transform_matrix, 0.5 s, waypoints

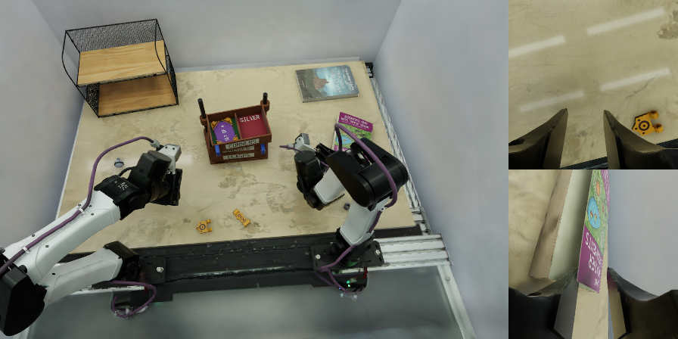R 302 -337 58, 77 -58 -27, 0 -43 90, 32. L 202 185 93, 54 -15 -83, -26 -96 0, 40. Camera -166 -35 902, 47 -3 -88, -8 -100 -1
right matrix: 0.640 -0.001 0.769 0.302 0.694 -0.429 -0.578 -0.337 0.330 0.903 -0.273 0.058; gripper: 0.032
left matrix: 0.801 -0.263 0.538 0.202 -0.217 -0.965 -0.148 0.185 0.558 0.002 -0.830 0.093; gripper: 0.040

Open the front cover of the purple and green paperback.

right matrix: 0.560 -0.230 0.796 0.293 0.492 -0.681 -0.543 -0.370 0.667 0.695 -0.269 0.102; gripper: 0.030
left matrix: 0.802 -0.263 0.537 0.202 -0.217 -0.965 -0.147 0.185 0.557 0.001 -0.831 0.093
